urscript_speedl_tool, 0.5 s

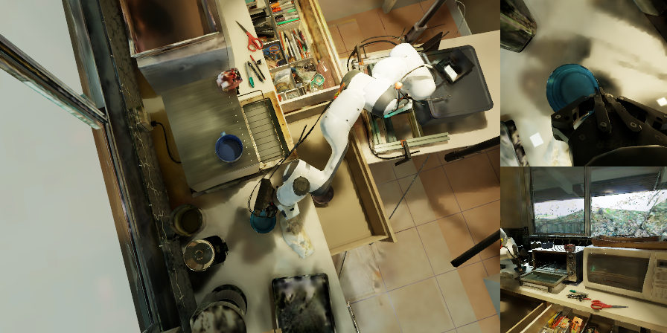R 75 1497 80, -33 92 -19, 27 28 92, 4. Camera 1773, 0 98 18, 100 0 0

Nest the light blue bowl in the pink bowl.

speedl(in_tool([0.007, -0.005, -0.019, 0.00, 0.00, 0.00]), a=5)
rq_move(254)
